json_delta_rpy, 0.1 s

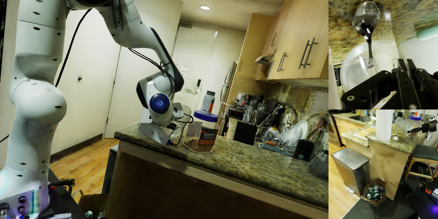R 580 33 71, 73 54 -42, -47 84 25, 8. Camera -200 -668 344, 72 67 -19, 69 -69 22

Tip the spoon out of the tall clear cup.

{"arm": {"position": {"x": 11.5, "y": 6.4, "z": 0.8}, "rotation": {"roll": -0.3, "pitch": 0.4, "yaw": -0.7}, "grip": 0.00}}
